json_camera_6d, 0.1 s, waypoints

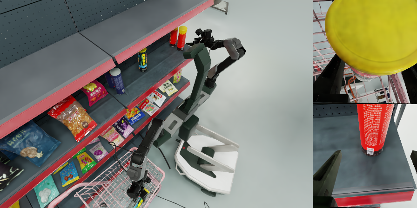R 302 -537 1395, -60 -37 71, 77 -53 37, 91. L -112 634 1114, -1 87 50, 78 32 -54, 65. Camera 985, 0 -57 -82
{"right": {"position": [0.302, -0.537, 1.395], "rotation": [-0.239, -0.763, -0.601, 0.766, -0.528, 0.366], "gripper": 0.091}, "left": {"position": [-0.112, 0.634, 1.114], "rotation": [0.630, -0.383, 0.676, 0.777, 0.322, -0.541], "gripper": 0.065}}

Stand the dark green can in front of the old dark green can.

{"right": {"position": [0.301, -0.537, 1.394], "rotation": [-0.239, -0.762, -0.601, 0.763, -0.530, 0.369], "gripper": 0.092}, "left": {"position": [-0.116, 0.561, 1.063], "rotation": [0.706, -0.359, 0.611, 0.708, 0.400, -0.582], "gripper": 0.025}}
